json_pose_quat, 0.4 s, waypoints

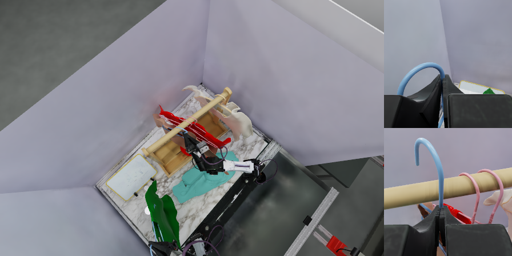R 470 -84 552, 90 -29 32, -26 -96 -11, 4. L 241 337 646, 91 34 23, 37 -92 -10, 5. Camera 286 58 1478, 19 -20 -96, -73 -68 0
{"right": {"position": [0.470, -0.084, 0.552], "rotation": [0.076, 0.569, -0.124, 0.809], "gripper": 0.004}, "left": {"position": [0.241, 0.337, 0.646], "rotation": [0.176, -0.616, -0.080, -0.763], "gripper": 0.005}}

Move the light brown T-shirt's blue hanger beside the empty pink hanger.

{"right": {"position": [0.486, -0.076, 0.539], "rotation": [0.069, 0.578, -0.118, 0.805], "gripper": 0.000}, "left": {"rotation": [0.177, -0.616, -0.079, -0.763], "gripper": 0.000}}
